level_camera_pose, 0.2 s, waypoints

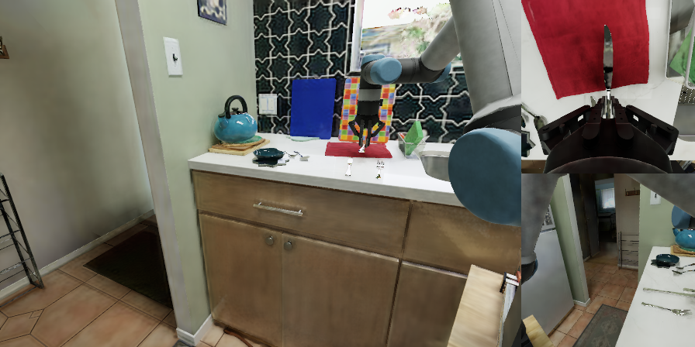R 391 219 956, 0 100 0, 90 0 -44, 12. Camera 285, -1 33 94, 100 3 0
R598555489500600500590500456012

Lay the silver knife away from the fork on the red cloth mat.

R613555501500600500591500459000
